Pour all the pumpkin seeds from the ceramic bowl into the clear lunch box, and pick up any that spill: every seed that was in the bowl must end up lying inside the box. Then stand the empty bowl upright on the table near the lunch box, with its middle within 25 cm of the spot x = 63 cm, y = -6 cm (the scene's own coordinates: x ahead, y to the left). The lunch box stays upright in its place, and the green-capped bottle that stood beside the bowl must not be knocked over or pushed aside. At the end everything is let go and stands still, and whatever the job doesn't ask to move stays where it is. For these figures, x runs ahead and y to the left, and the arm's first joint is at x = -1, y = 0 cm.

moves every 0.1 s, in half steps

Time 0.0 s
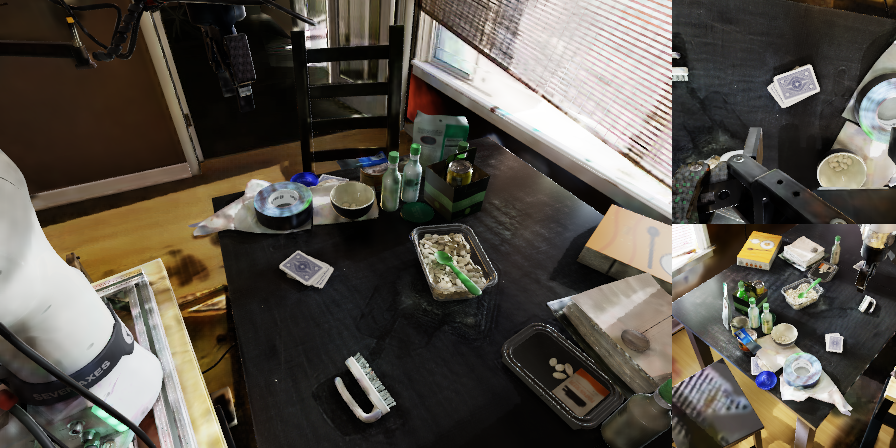C541 R463561391505600493450508586087e388476300

R508516519500500500460
R515530540500500500460
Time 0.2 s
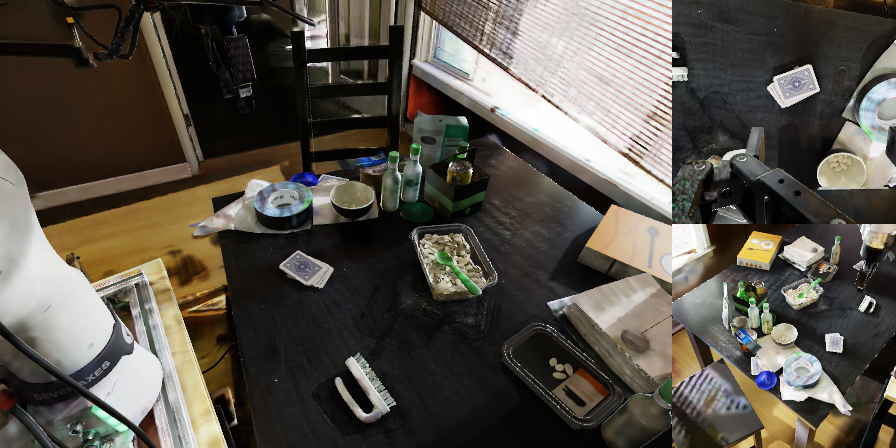C541 R464561391505600493450508586085e388476300

R524548560501500497460
R531558574502502495466
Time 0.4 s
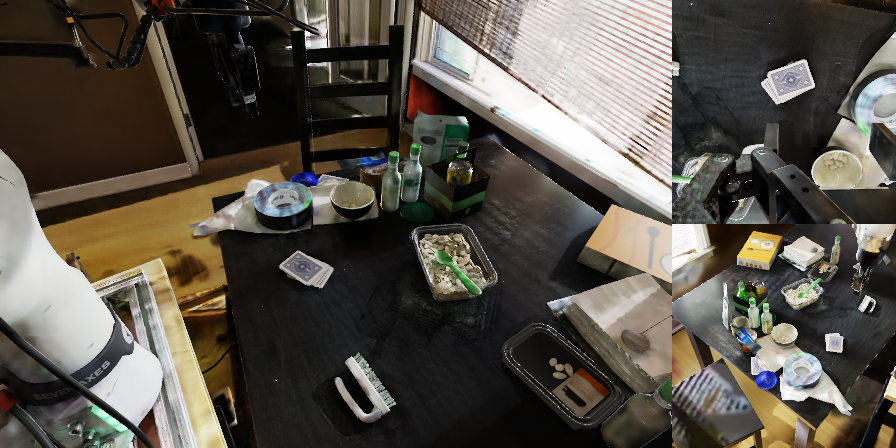C541 R464564394506600494450508586067e390475302

R537562580501502493475
R533546564499504494484
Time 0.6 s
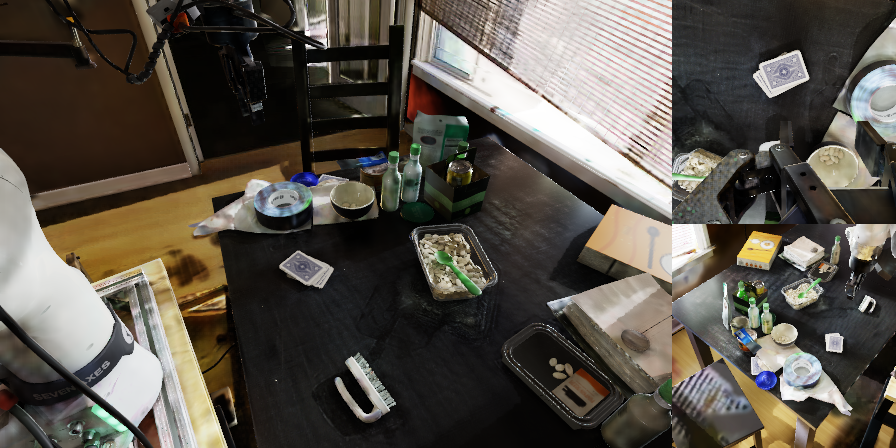C541 R466570400508600495450508586045e395473307

R536542565500504491493
R538542570503504489500
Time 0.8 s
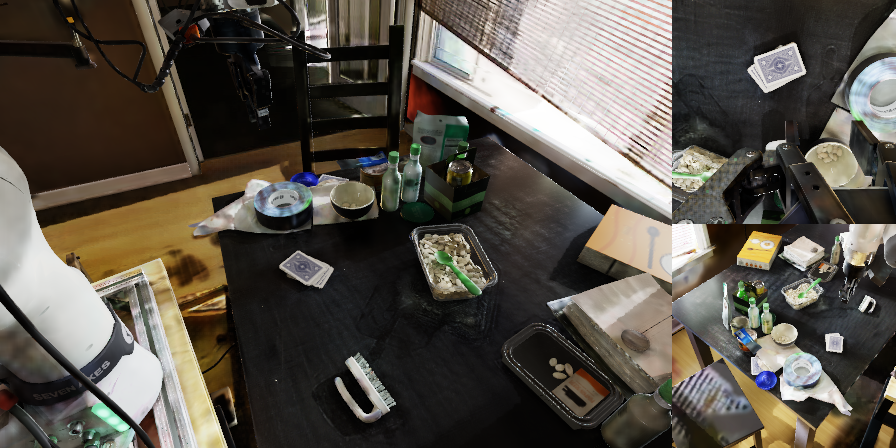C541 R468574404509599495450509586041e399472311

R541548575504504486500
R534538561501504490500
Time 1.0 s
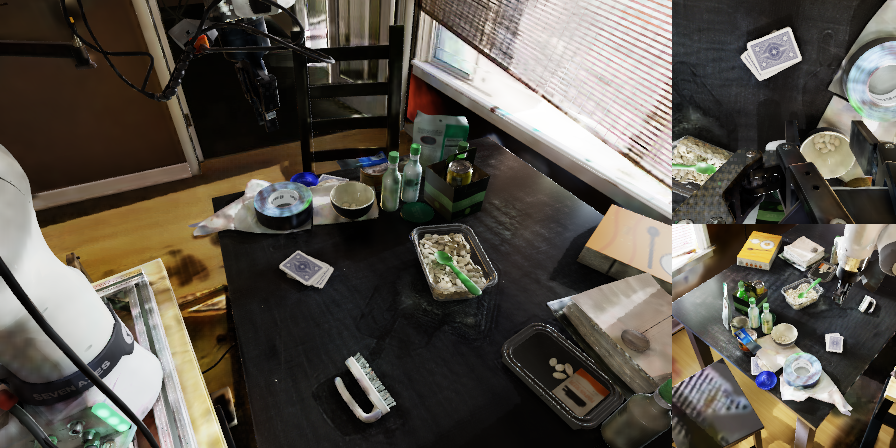C541 R471578408513599496451509587041e402471315

R535542563503504489500
R538546570504504486500
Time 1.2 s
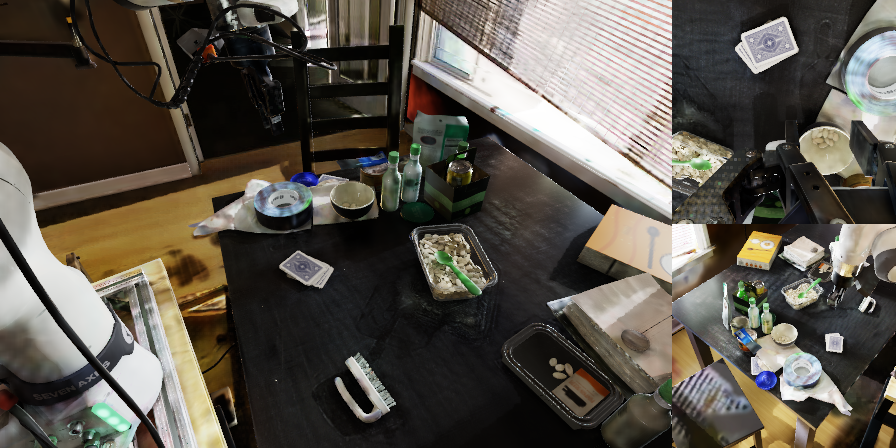C541 R473581412515599497452510587041e406471318

R541552575505504484500
R533544564505502488500
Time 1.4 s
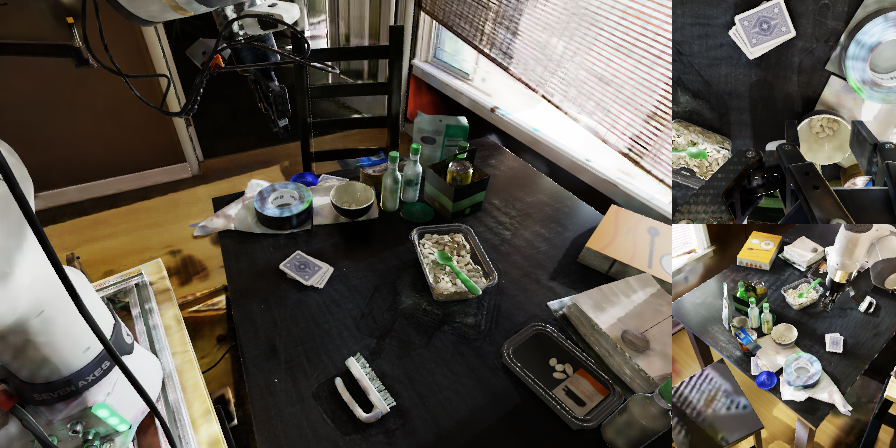C541 R475585416520598498453512587041e410471322

R532546567507504487500
R537548568507504485500
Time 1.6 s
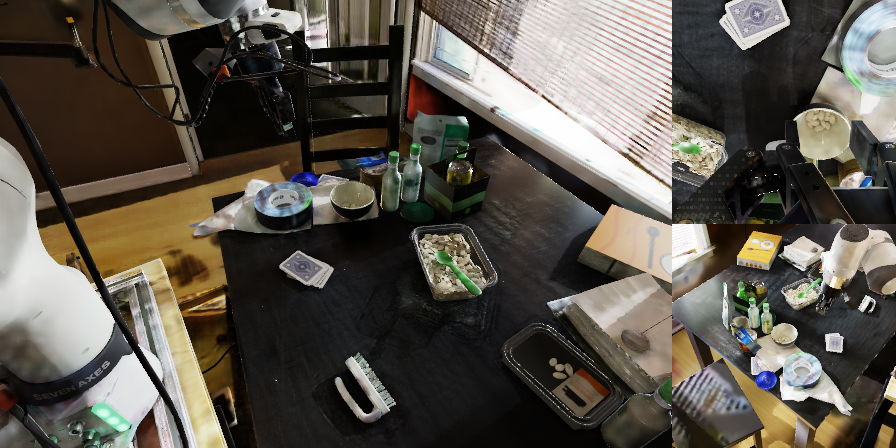C541 R477588420523597499453512588041e415471326

R541556575508504482500
R530546563507504487500
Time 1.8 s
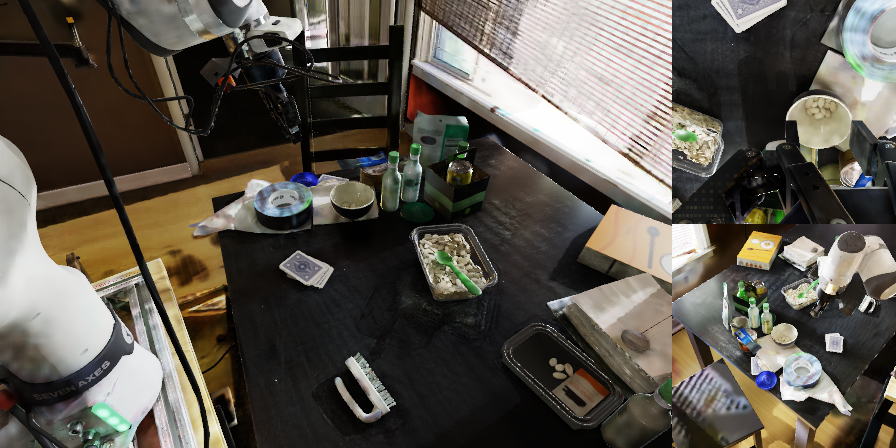C541 R479592424529596500454514588041e420471329

R532550567508504489500
R537552571508504486500
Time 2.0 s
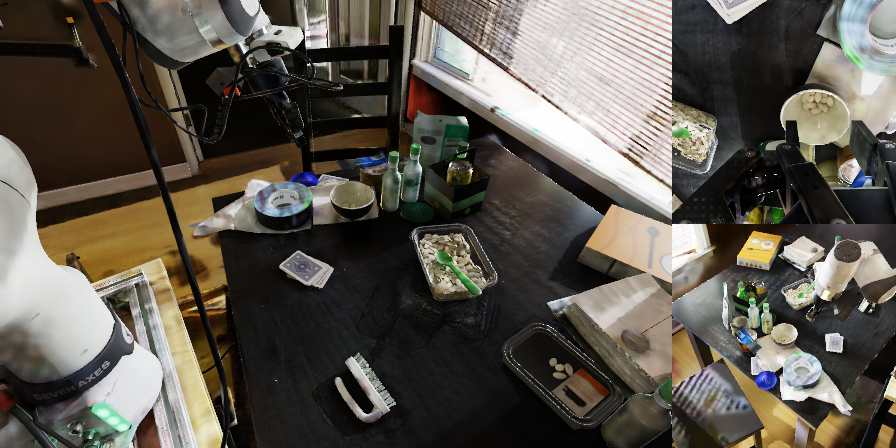C541 R481595426531595500455514588041e424472331

R542558577511504483500
R531550565509504488500
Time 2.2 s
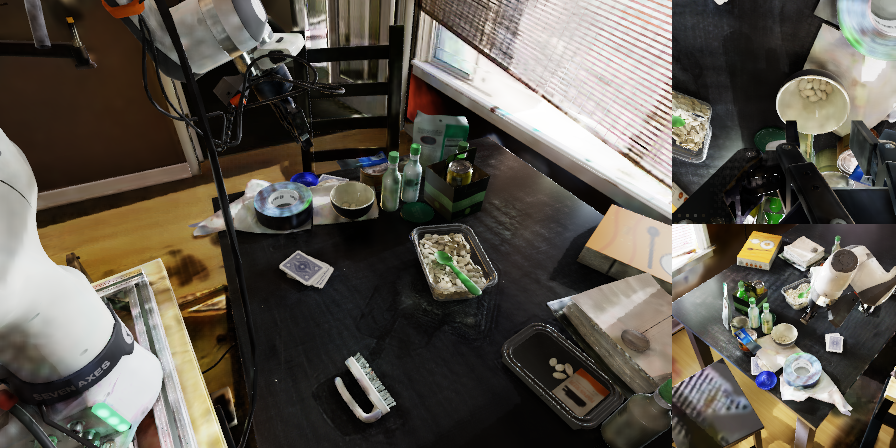C541 R484599430536593502456515589041e430474335

R530556568509504488500
R536558569509504484500
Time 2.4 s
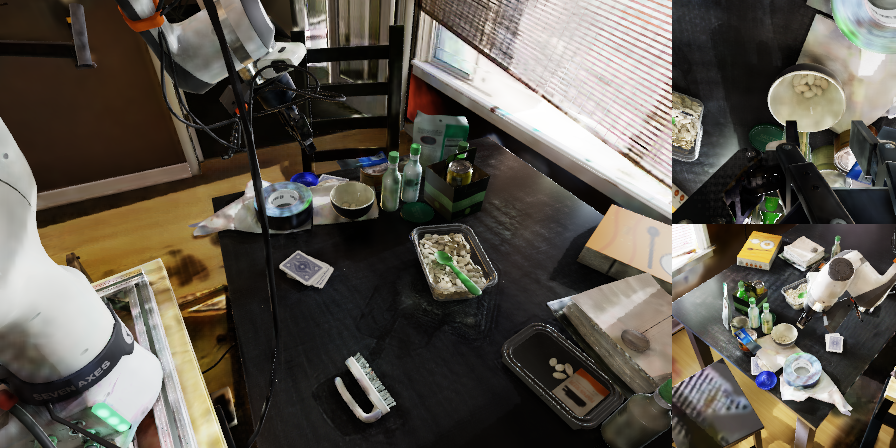C541 R486604435540592503457515589041e437477339

R540564574510504481500
R534554561507504485500
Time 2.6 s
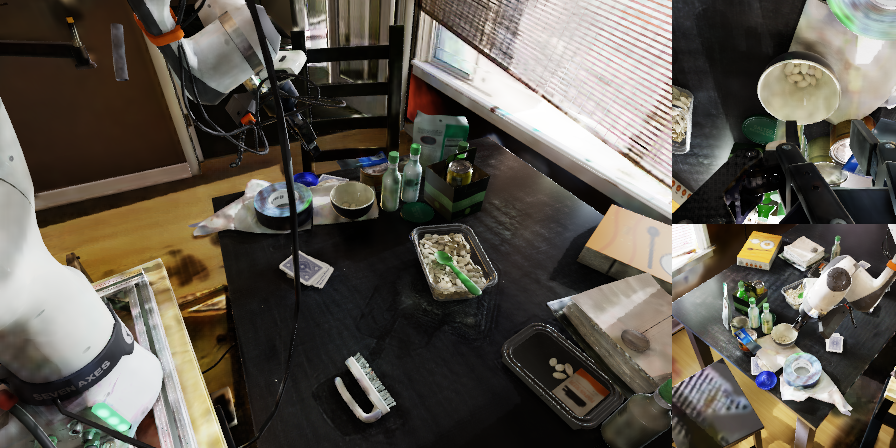C541 R488608439544590506458515590041e442480343

R536558558506504485500
R543560558507506483500
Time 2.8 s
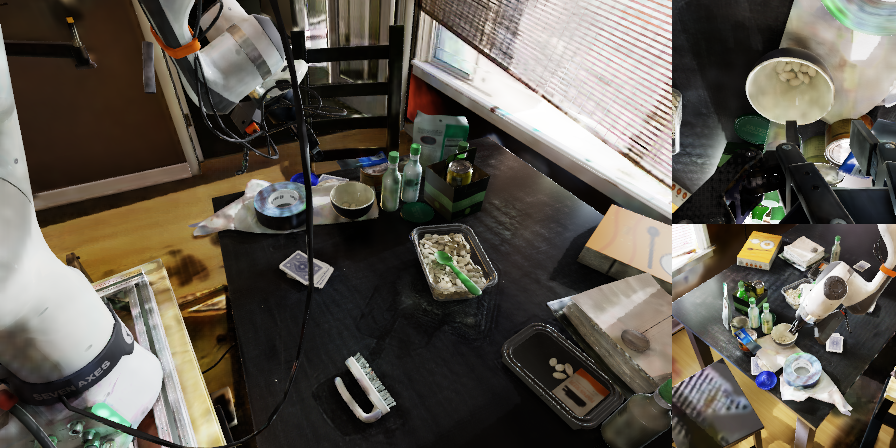C541 R490613442547588507459515590041e445483347

R549562560507506480500
R540552553505504484500
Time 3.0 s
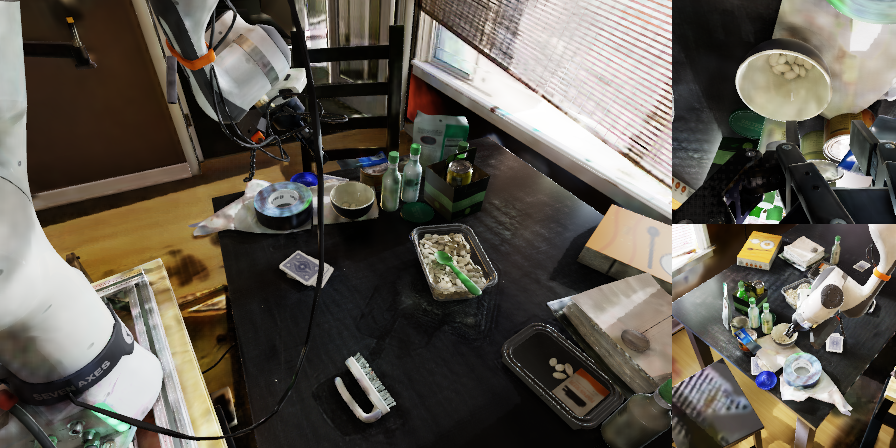C541 R492618445550586508460515591041e448486351

R538550545504504486500
R536542537503504489500
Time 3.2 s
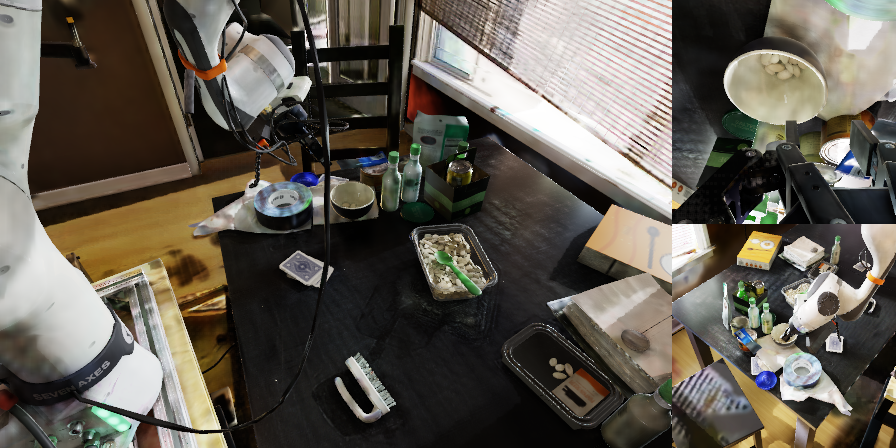C541 R494622448552585508461515591041e451490354

R536536533502504492500
R533530527502502492500
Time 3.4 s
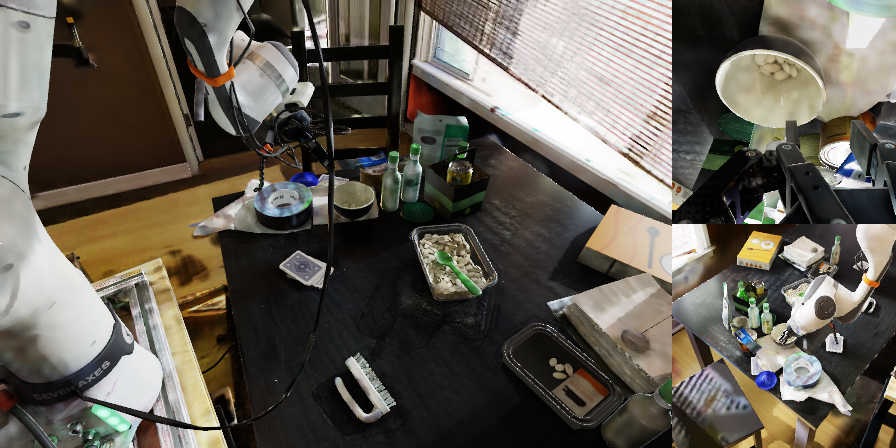C541 R496625449553584508462515591041e452492357

R530524525502502492500
R526520522502502492500
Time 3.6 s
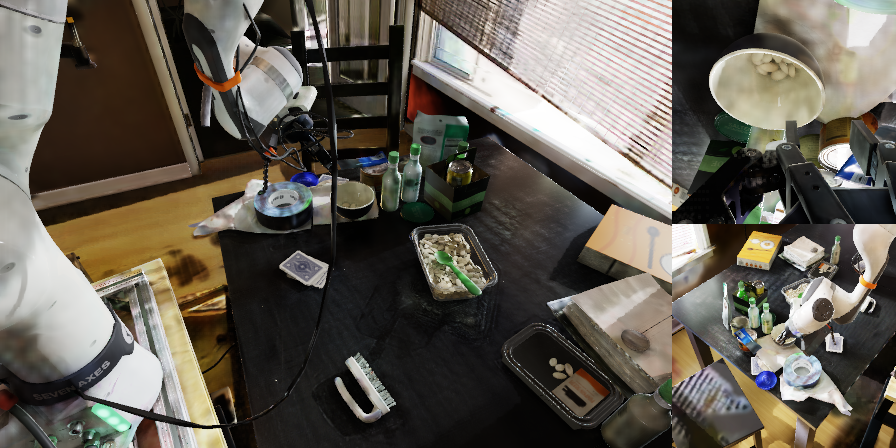C541 R497627450553584509462515591041e454494358

R522516520501502493500
R521514518501502493500
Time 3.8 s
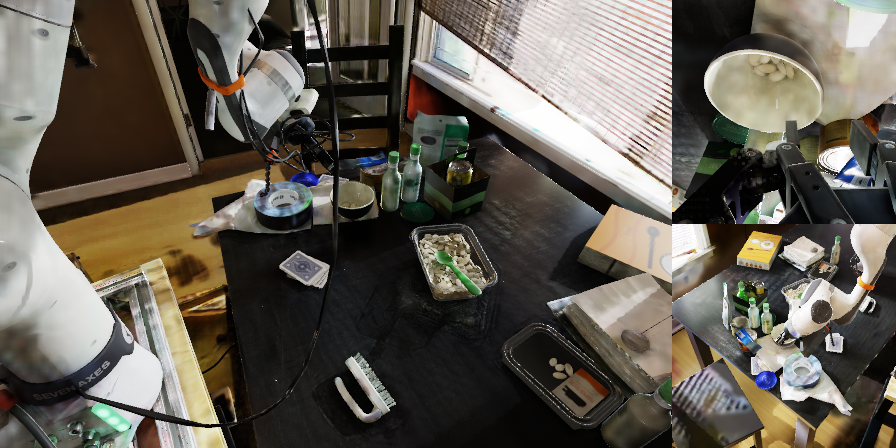C541 R498629451554584509462515591041e454495359

R521512518501502493500
R521512518501502493500
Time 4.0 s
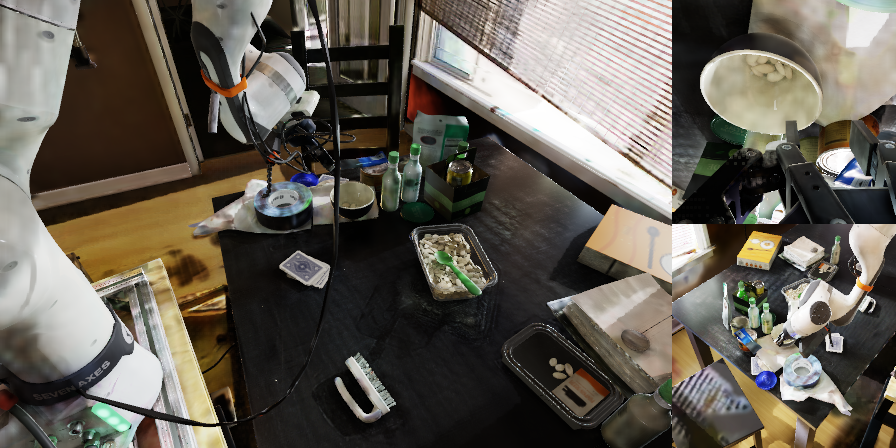C541 R499630451554584508462515591041e455497360

R519508514501502493500
R516504512502502495500
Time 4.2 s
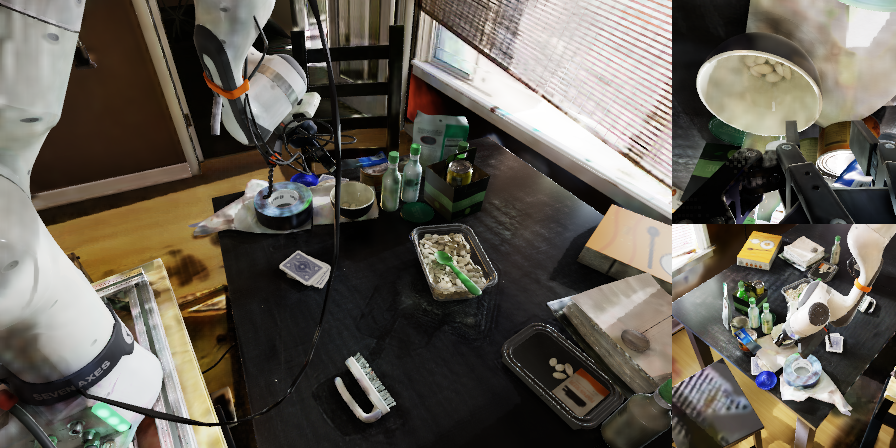C541 R499631452554584508462515591041e455497361

R515500510502502495500
R512496509502500495500
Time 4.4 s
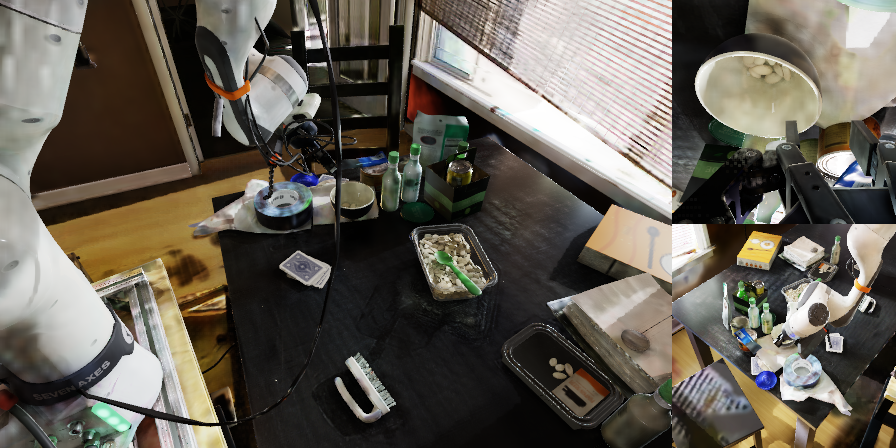C541 R499631452554584508463515592041e456498361

R512494509502500495500
R512494509502500495500
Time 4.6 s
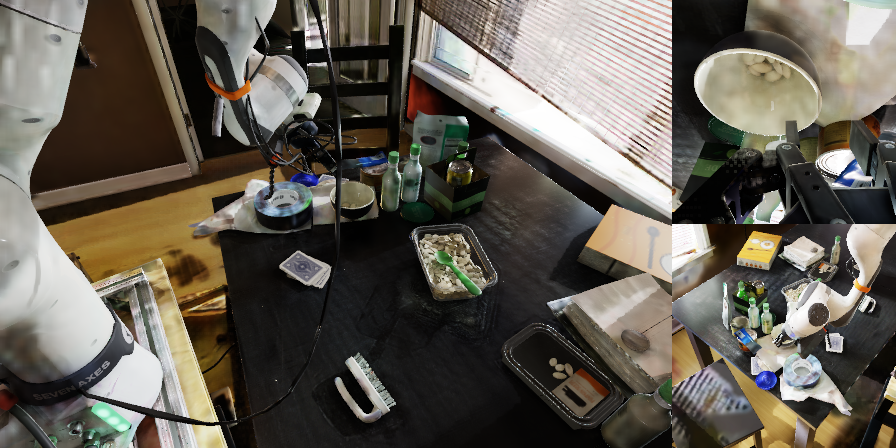C541 R500631452555583509463515591041e456498361

R509496509
R507498505
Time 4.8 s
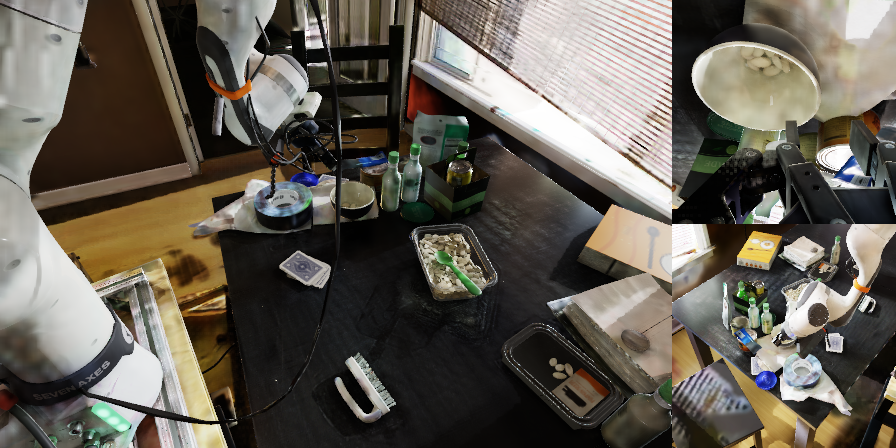C541 R500630453556583509463515592041e455498361

hold
hold
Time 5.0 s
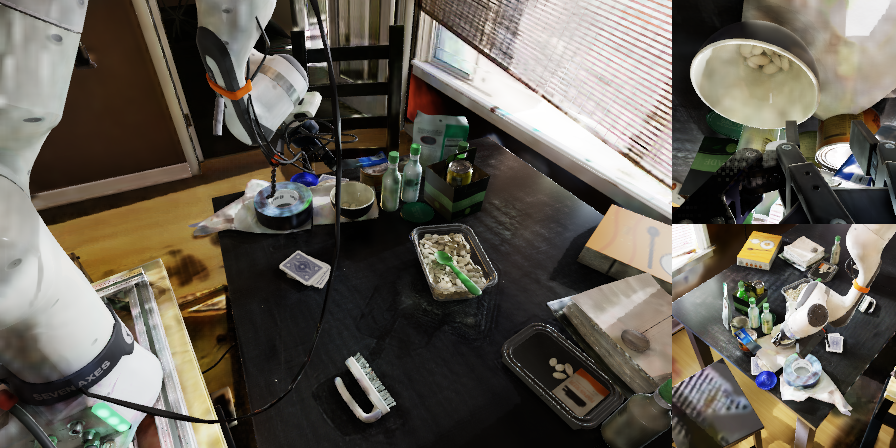C541 R501630453556582509463515592041e455498361

hold
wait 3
R504518500502500495500
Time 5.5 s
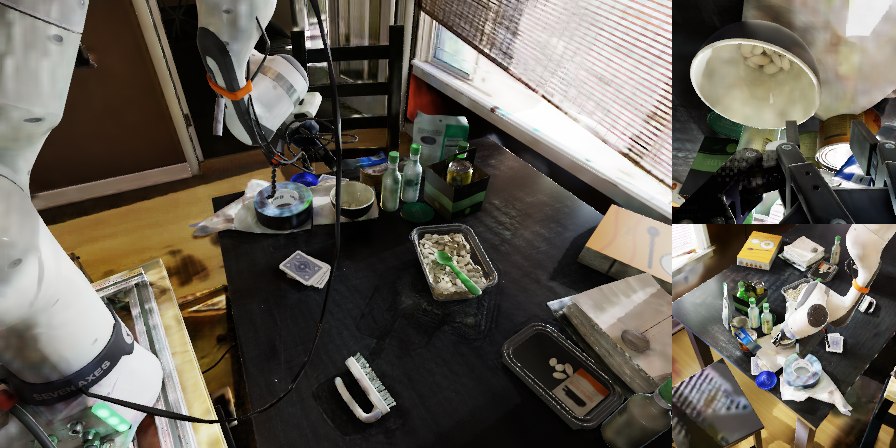C541 R501631453557582509463515592041e455498362

R512536500504500491500
R520560503507498480500
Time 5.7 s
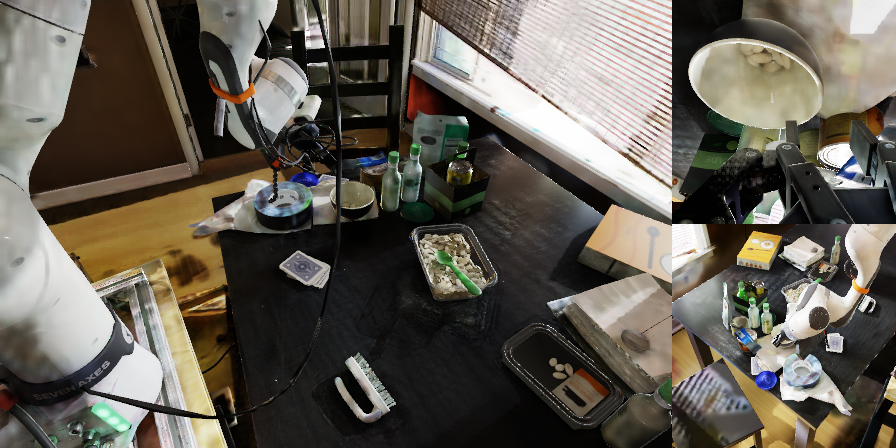C541 R502632453560580510463516592041e455500363

R528576505510496472500
R531584510508496477500
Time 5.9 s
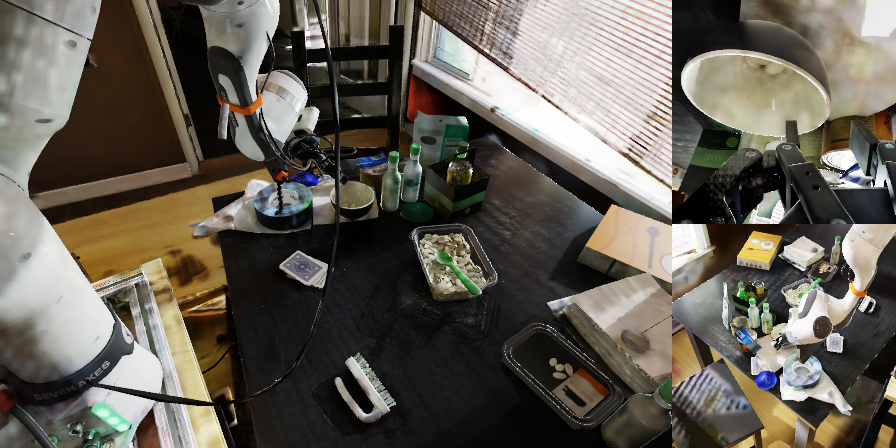C541 R505638453565575513463516592041e456503366

R530584513507498485500
R524558514505500493500
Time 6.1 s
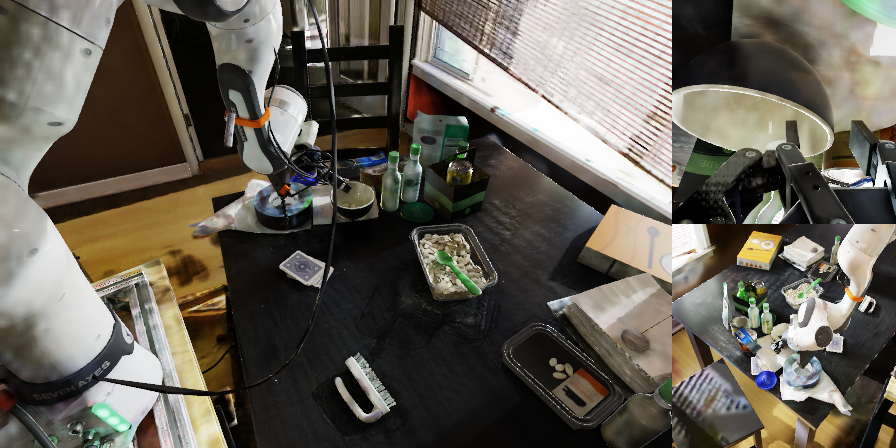C541 R506644453568572514463517592041e456507369

R518532513
R510512510503500501460
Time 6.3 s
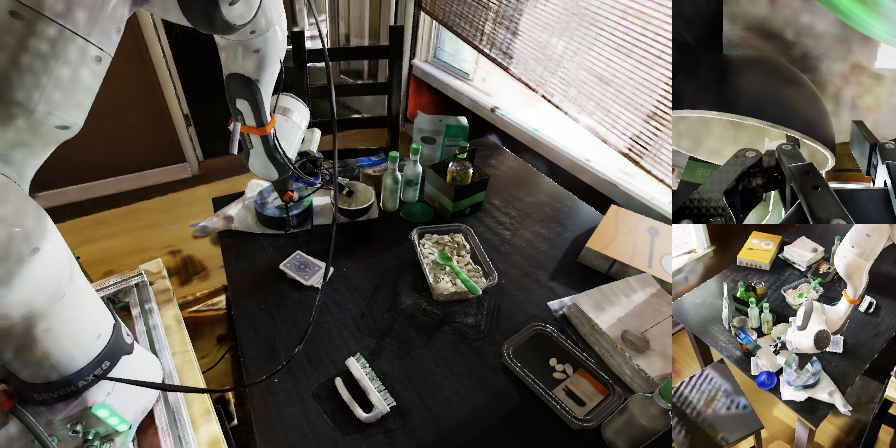C541 R508647454569571515464516592040e457510371

R504500507501500502460
R497496504501498502461
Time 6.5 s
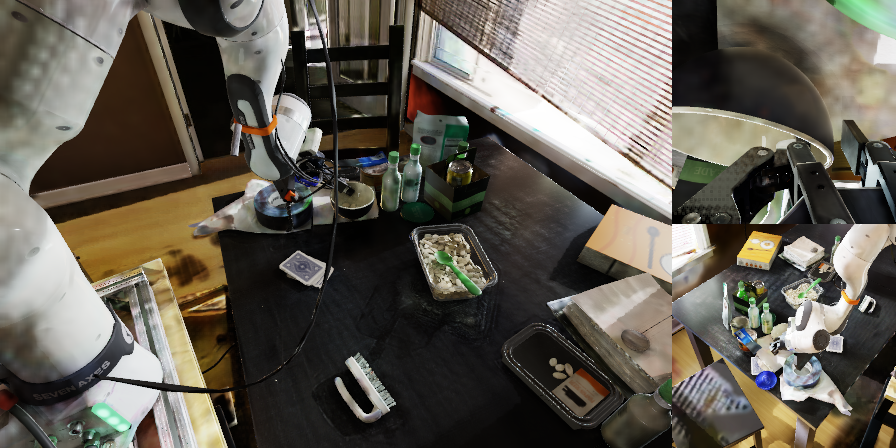C541 R509647455569571515464516592025e457511371

R496498500501498502470
R493498499499498503479
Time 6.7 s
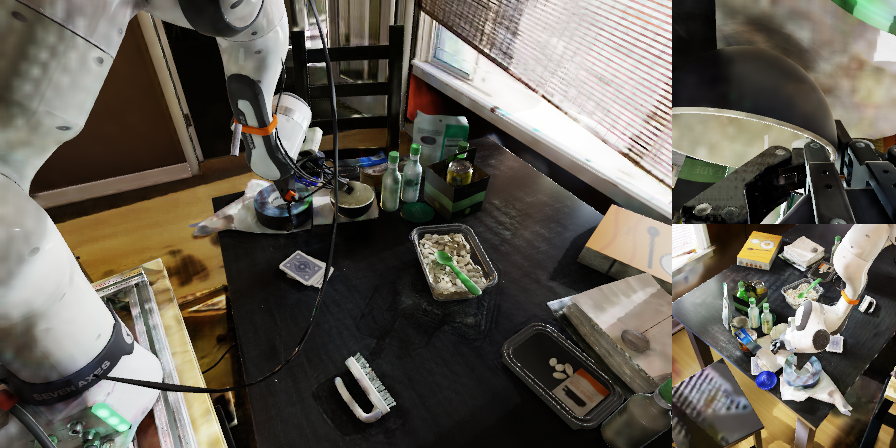C541 R509647455569570515464516592011e457511371

R492498498499500503488
R492498498499500503489
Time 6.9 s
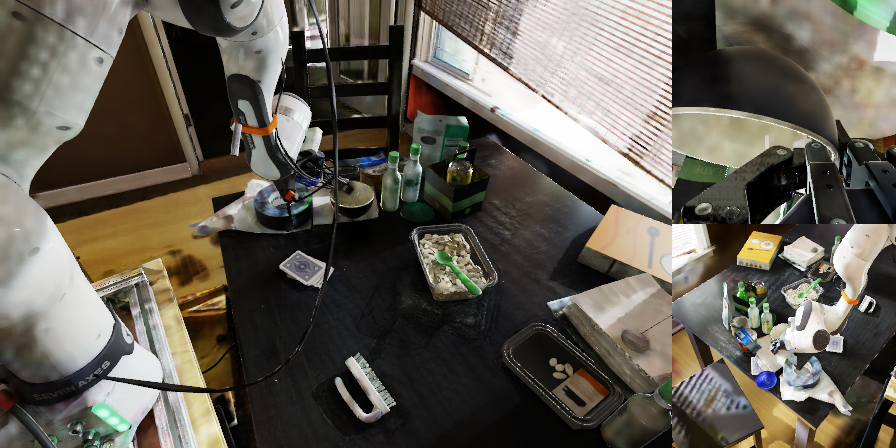C541 R509647455569570515464516592010e457511371

R492496498499500503489
R488472495499500503489
R486448492
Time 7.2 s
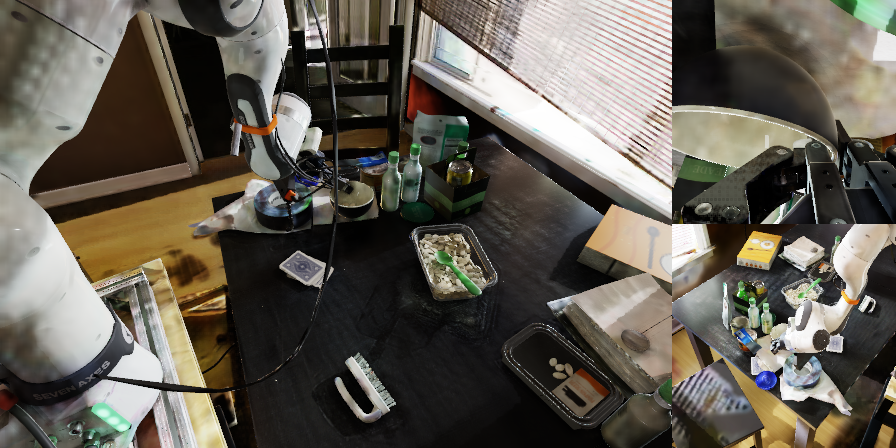C541 R508646455569570515464516592010e457510371

R488410474
R490376457
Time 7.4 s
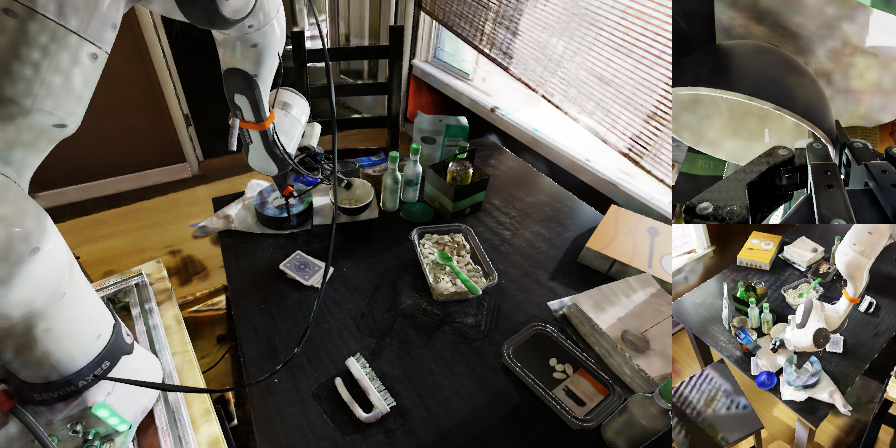C541 R508642455569571515465514592009e456507369

R494392455
R496420459
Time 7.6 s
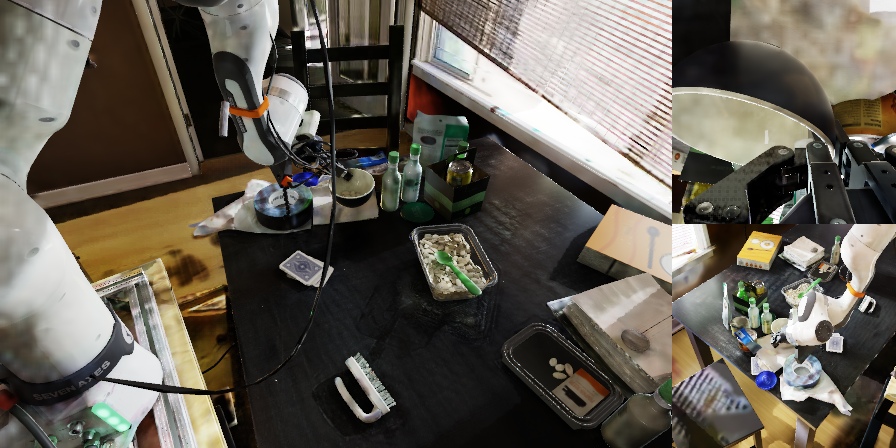C541 R508634454570570516465514593009e454502366

R494456464495496503491
R491482471495498503491
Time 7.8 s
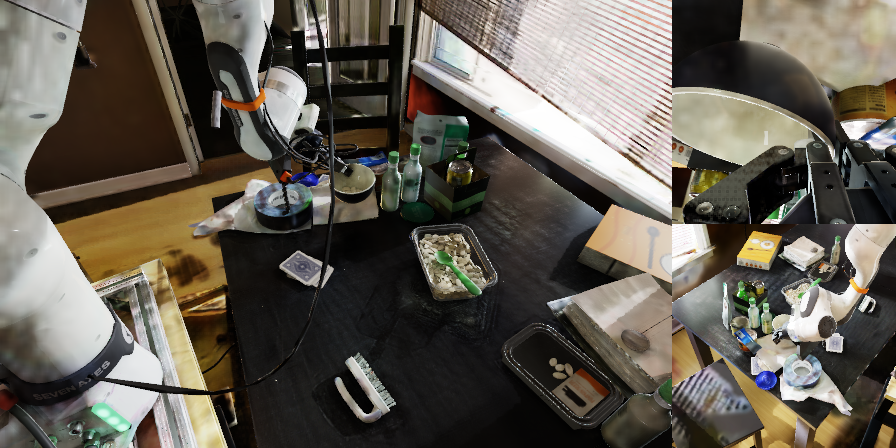C541 R508631452570570516464514592009e453499365

R492492477495498503491
R495492482495498503491
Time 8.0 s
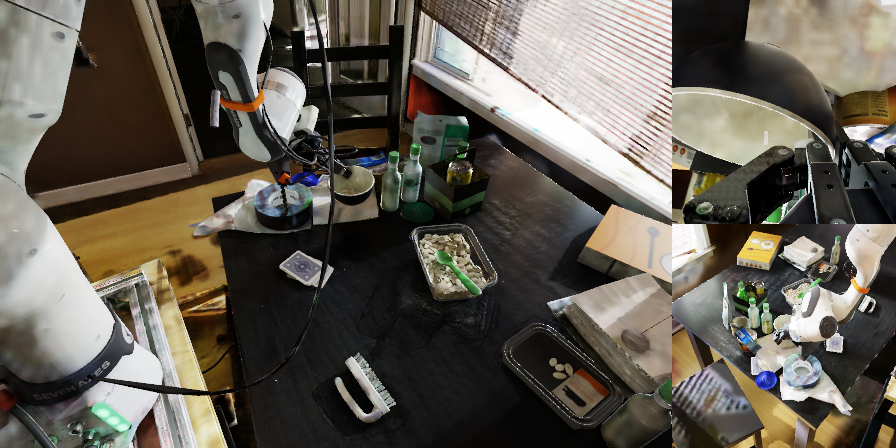C541 R507632451569570516464515592009e453499364

R498488488
R501486493
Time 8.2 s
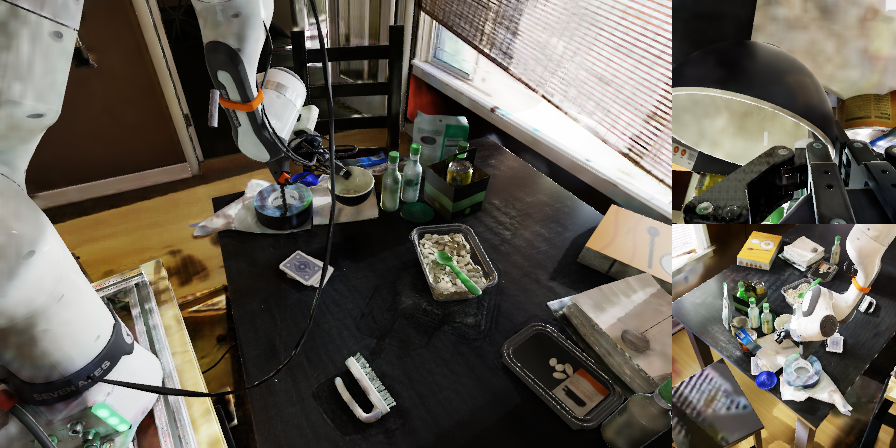C541 R507631450569571515464516592009e453498363

R501488497
R500494500
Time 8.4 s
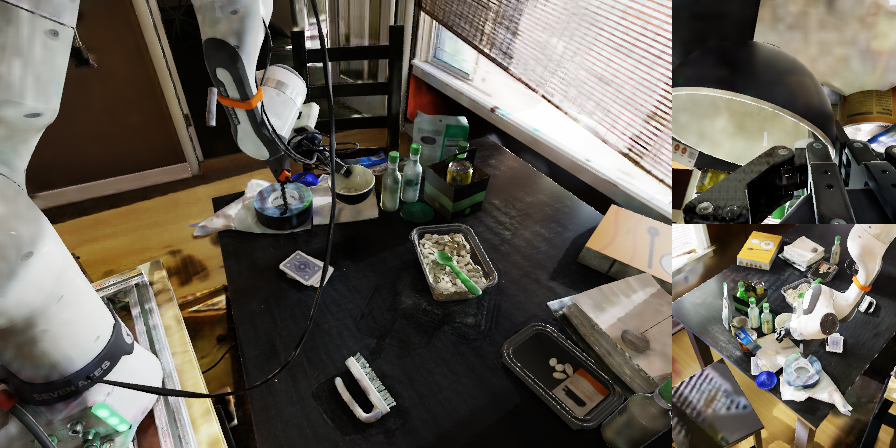C541 R508630450569571515463516592009e453498363

hold
R498504501
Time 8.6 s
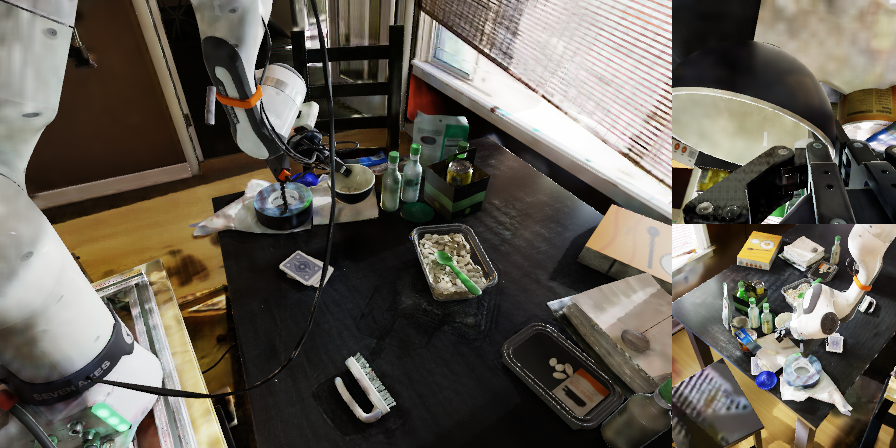C541 R507630450569571515463516592009e453497362

R498504501
R501504502
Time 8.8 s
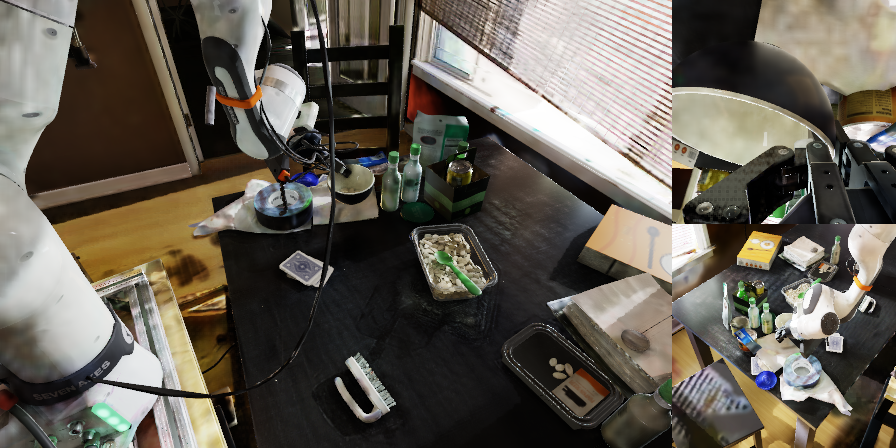C541 R507630450569571515463516592009e453497362

R501502502
R502502504
R502502504
R502502504
R502502504
R502502504
R502502504
R502502504
R502502504
R502502504
R502502504
R513486486500502500491
R524472469498504501491
R545462453502514504491
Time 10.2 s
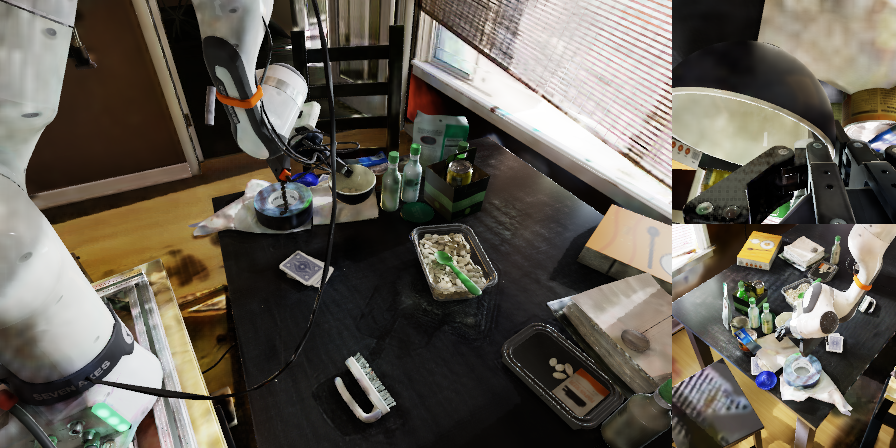C541 R509629448568572514465515593009e453497361

R561454441505524509491
R561454441507526508491
